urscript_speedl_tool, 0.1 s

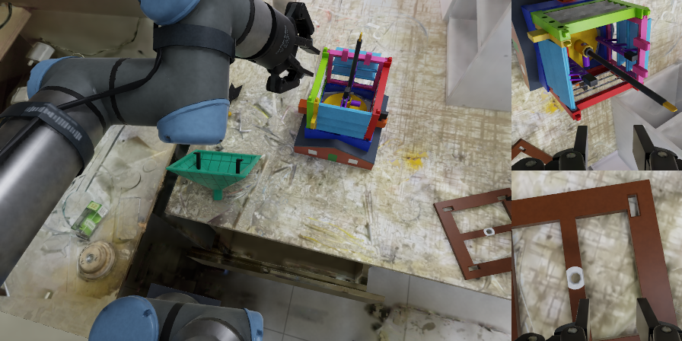R 490 792 227, -37 93 -4, -5 3 100, 33. L 33 466 405, 48 81 34, 32 -52 79, 33. Camera 885, -12 91 40, 99 13 0

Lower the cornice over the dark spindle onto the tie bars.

speedl(in_tool([-0.026, -0.021, 0.008, 0.01, 0.02, -0.10]), a=5) # right
rq_move(160) # right
speedl(in_tool([-0.005, 0.000, -0.017, -0.04, 0.07, 0.01]), a=5) # left
rq_move(160) # left
